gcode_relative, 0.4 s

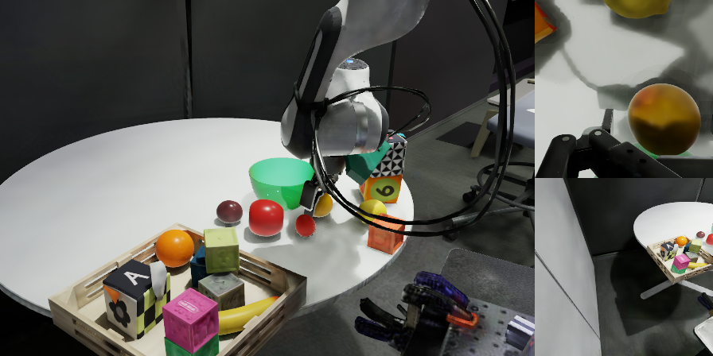R 487 -382 26, 19 -18 -97, 7 98 -17, 88. Camera 102 525 570, 44 -78 -44, -87 -49 0

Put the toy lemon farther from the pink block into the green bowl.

G91 G1 X-0.3 Y0.3 Z0.0 A0.0 B0.0 C0.0 S88.2
